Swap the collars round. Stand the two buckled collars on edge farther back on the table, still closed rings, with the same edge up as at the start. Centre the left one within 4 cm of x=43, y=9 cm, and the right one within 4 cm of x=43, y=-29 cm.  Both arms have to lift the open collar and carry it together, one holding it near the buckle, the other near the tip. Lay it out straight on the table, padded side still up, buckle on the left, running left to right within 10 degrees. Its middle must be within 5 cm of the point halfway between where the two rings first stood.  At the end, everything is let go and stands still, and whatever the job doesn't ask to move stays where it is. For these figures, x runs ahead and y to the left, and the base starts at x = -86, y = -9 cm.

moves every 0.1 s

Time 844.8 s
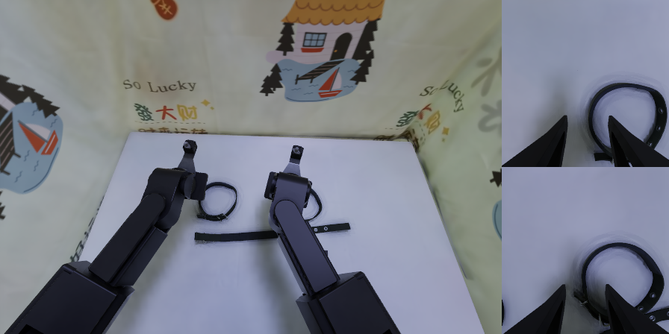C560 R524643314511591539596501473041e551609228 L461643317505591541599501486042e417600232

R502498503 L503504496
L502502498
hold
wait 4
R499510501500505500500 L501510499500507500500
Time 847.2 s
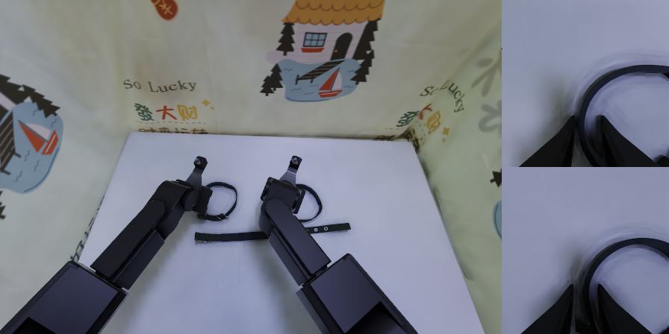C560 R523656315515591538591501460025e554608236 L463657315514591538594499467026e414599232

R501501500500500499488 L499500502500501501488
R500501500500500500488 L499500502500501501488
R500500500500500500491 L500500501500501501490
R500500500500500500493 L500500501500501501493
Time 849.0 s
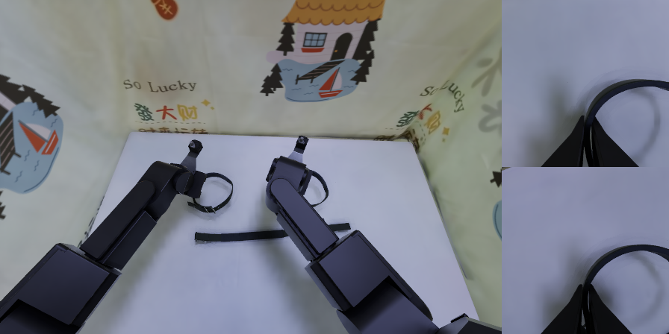C560 R527646326516591538592501460007e559606247 L460648323515592537594498465007e411596239

R515499535 L473494536502498501500
R513505520 L478498523
R515502523 L475496527501497502500
R515502528 L476496531
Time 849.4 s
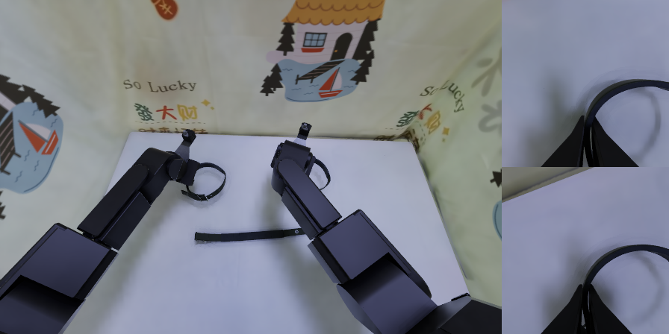C560 R530646336515592537592501461007e560604255 L454649332515592536593499465007e410594246

R519500535 L474494537
R515500523e509491521 L479493526
R512505516e507492516 L479499520
R511510514 L482503519
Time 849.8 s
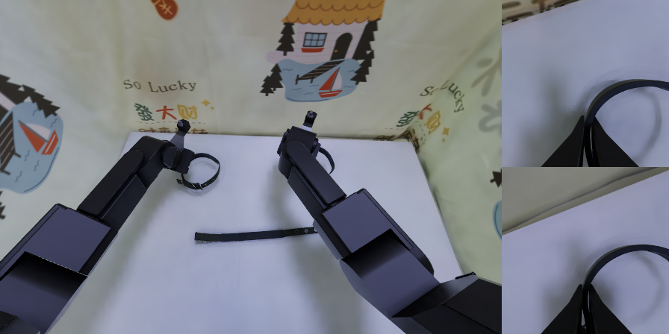C560 R535647345516591538592501460007e562600263 L449650340514592536594499465007e410592252

R509510516 L481502522
R507504513 L487498518
R503507507 L491502510
R499511502 L495506506
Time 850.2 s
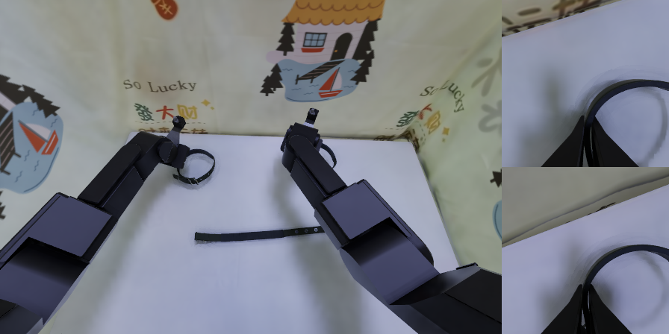C560 R538650350517591538592500460007e562599266 L445652345513592537594500466007e410590256

R499512499 L497506505
R497507500 L498502506
R494505500e500498504 L499500506
R493506501e500498505 L500500506
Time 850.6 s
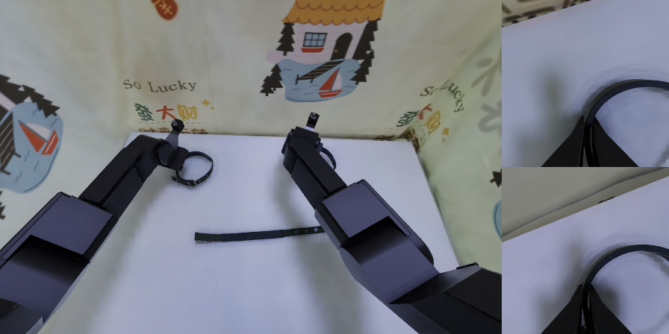C560 R538653350516591537591500459007e562598266 L443655345513592536594500467007e410590256

R495503502 L501499505
R497503500 L502499506
R496504500 L503499506
R496504500 L503499506
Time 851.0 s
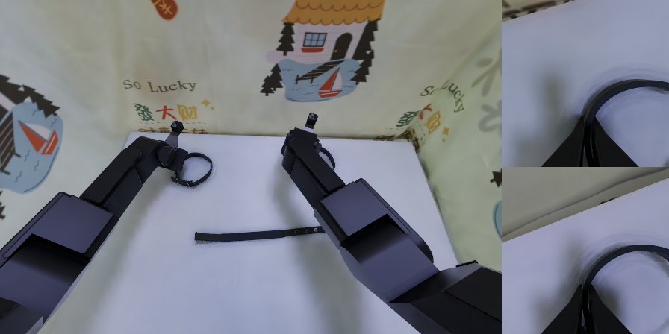C560 R539654350517591538591500459007e562598267 L442656345512592536594500467007e410590257

R497504499 L504499505
R496501500500500501532 L504497506502501499532
R495500500500500501532 L505496506502501499532
R495500500500500502522 L504496505501500499523
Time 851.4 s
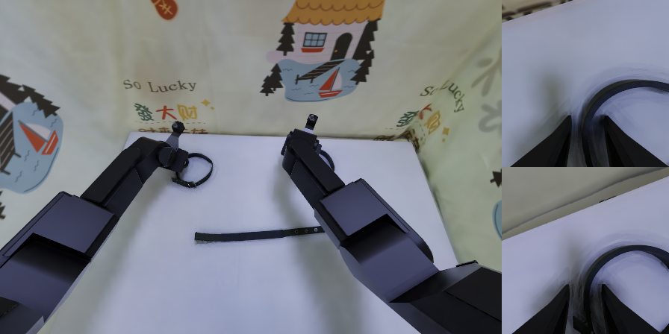C560 R539655350517591537591499459035e562598267 L443657345514592537594500466035e410590257

R495500500 L503496505501499500505
R496500500 L502496505
R496500500 L504496505
R496500500 L503496504
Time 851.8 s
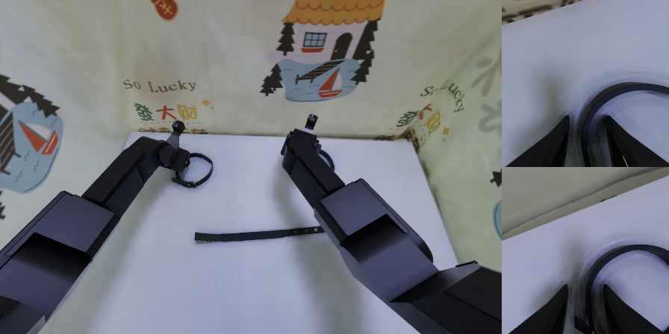C560 R538655350517591537591500459037e562598267 L443657345513592537594500466038e410590257

R497500500 L501497503
L500498502
L500498501
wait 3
R500491500 L500490500
R500482500 L501482500
